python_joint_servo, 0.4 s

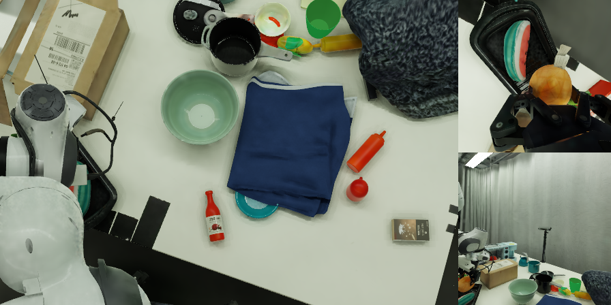R joints 0 15 37 -137 15 148 -4, 374 346 77, -16 25 -95, -44 85 30, 74. Camera 265 -114 1322, 20 8 -98, 35 -94 0
arm.servo_j([-0.008, 0.255, 0.654, -2.383, 0.270, 2.587, -0.073])
arm.gripper.move(0.074)

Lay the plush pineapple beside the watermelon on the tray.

arm.servo_j([0.024, 0.302, 0.628, -2.404, 0.210, 2.676, -0.049])
arm.gripper.move(0.034)
